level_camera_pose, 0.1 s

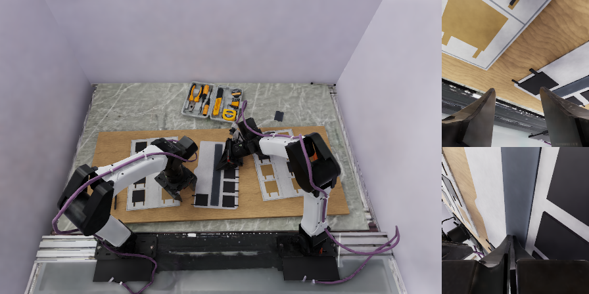R 10 932 456, -74 67 2, 67 74 -1, 0. L -108 898 336, 2 100 -1, 69 -1 72, 51. Camera 964, 2 86 50, 100 -2 0
R503733364426567502567574499000 L473725334502600499569499572051

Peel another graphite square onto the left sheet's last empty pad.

R504735364428569503569572499000 L482724335506600500585495553052
